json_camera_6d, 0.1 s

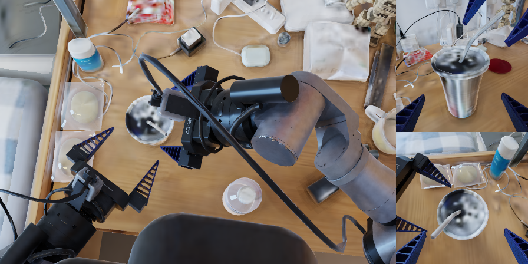R -48 -25 974, -68 -1 74, 19 -97 15, 103. L -120 29 1035, 58 -75 31, 80 59 -10, 103. Camera 1119, 0 -16 -99
{"right": {"position": [-0.048, -0.025, 0.974], "rotation": [-0.714, -0.240, -0.658, 0.186, -0.971, 0.152], "gripper": 0.103}, "left": {"position": [-0.120, 0.029, 1.035], "rotation": [0.105, -0.303, -0.947, 0.804, 0.586, -0.099], "gripper": 0.103}}

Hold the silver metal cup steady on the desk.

{"right": {"position": [-0.053, -0.023, 0.980], "rotation": [-0.713, -0.245, -0.657, 0.190, -0.969, 0.155], "gripper": 0.103}, "left": {"position": [-0.116, 0.023, 1.040], "rotation": [0.106, -0.303, -0.947, 0.805, 0.586, -0.097], "gripper": 0.103}}
